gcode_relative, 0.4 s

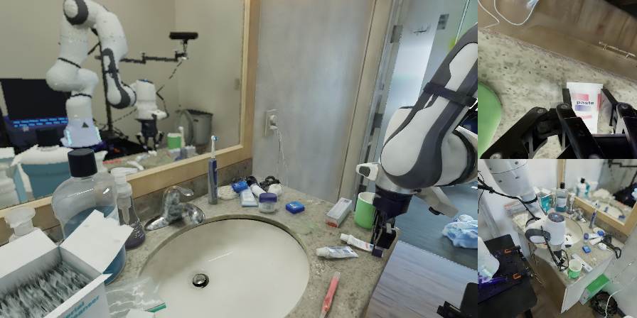R 367 -164 12, 1 0 -100, -41 91 0, 36. Camera 239 441 409, 68 -65 -33, -68 -73 4

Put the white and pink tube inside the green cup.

G91 G1 X0.0 Y-0.1 Z22.2 A0.0 B0.0 C0.0 S0.4
